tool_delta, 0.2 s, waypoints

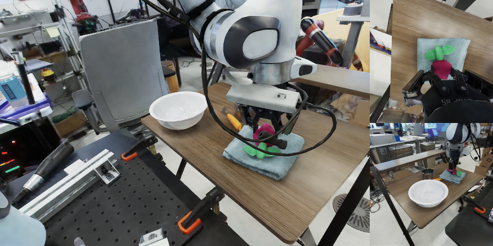R 165 369 443, 0 100 0, -81 0 58, 49. Camera 419, -8 55 83, 99 14 0

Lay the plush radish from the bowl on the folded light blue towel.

R498499503500500500461
